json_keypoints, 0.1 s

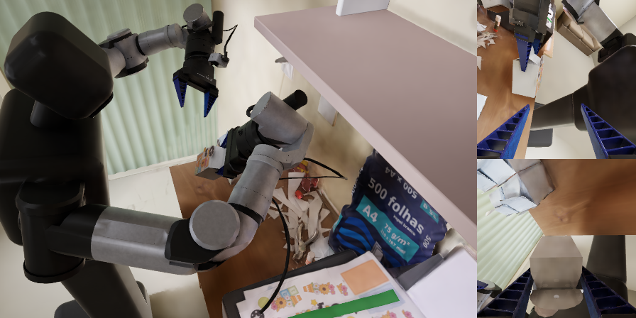R 355 -16 197, -27 54 -80, -39 -82 -42, 62. L 326 117 289, -31 -85 -43, -77 -4 64, 79. Camera 189 -627 816, 24 68 -69, 94 -34 0
{"right": {"points": [387.3, -81.0, 293.0, 370.8, 17.0, 214.3, 338.5, -49.9, 180.2]}, "left": {"points": [364.0, 218.4, 339.9, 288.4, 114.9, 320.0, 364.4, 118.5, 257.1]}}

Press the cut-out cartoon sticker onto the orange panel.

{"right": {"points": [391.5, -74.2, 289.0, 377.4, 17.7, 203.4, 350.0, -49.6, 172.2]}, "left": {"points": [364.2, 218.3, 339.9, 288.1, 114.9, 320.2, 364.8, 118.5, 256.7]}}
